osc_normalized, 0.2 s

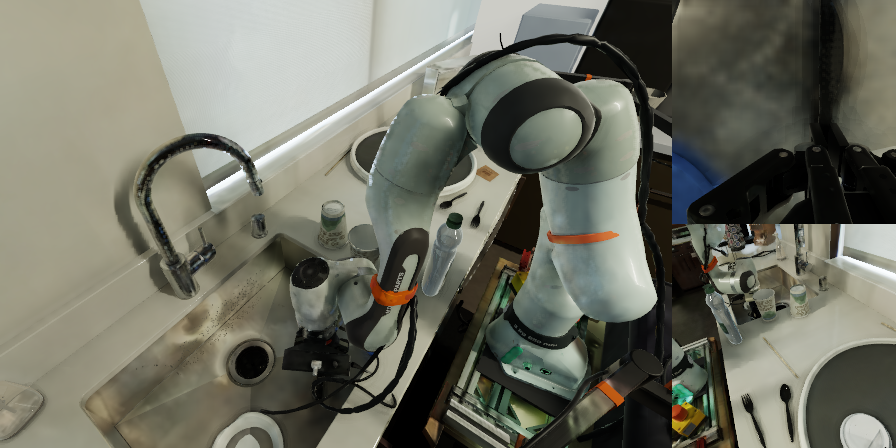R 371 284 30, -3 -3 -100, 88 47 -4, 9. Camera 138 558 824, 42 -59 -68, -81 -58 0

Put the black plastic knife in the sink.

[-0.001, -0.003, -0.026, 0.000, 0.000, 0.000, 1.00]
